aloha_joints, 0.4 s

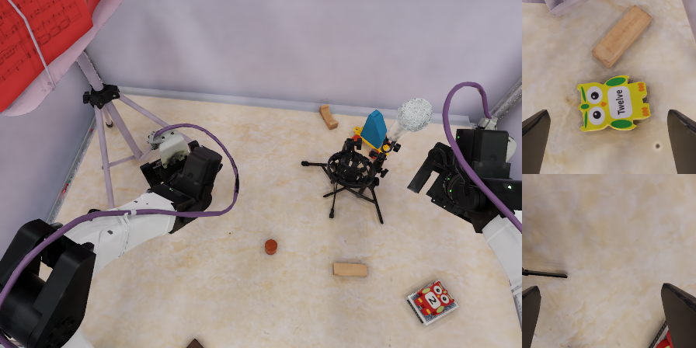R joints 3 92 81 -42 20 25, 408 -332 186, 57 -31 -76, -48 -88 0, 85. L joints -23 107 63 -2 -53 -38, 449 253 93, 70 58 -43, 63 -77 -1, 81. Camera 69 0 797, 49 5 -87, 11 -99 0
[-0.393, 1.860, 1.106, -0.031, -0.931, -0.670, 0.95, 0.046, 1.606, 1.419, -0.732, 0.350, 0.430, 0.99]

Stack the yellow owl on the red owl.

[-0.413, 1.961, 1.222, -0.201, -1.019, -0.836, 1.00, 0.046, 1.606, 1.419, -0.732, 0.350, 0.430, 1.00]
